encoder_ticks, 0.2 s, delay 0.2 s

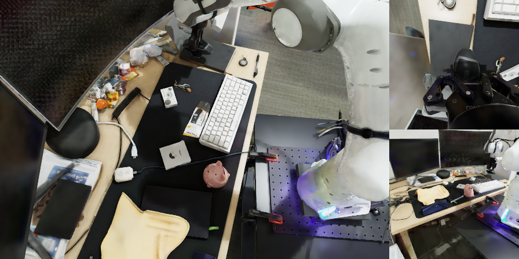R joints -45 40 -8 -92 7 133 -44, 433 -549 83, 2 0 -100, 24 97 1, 65. Camera 396 226 839, 3 -46 -89, -100 -6 0
1535,2499,1956,1000,2133,3559,1553,65

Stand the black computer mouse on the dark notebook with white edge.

1544,2487,1946,991,2126,3553,1559,26
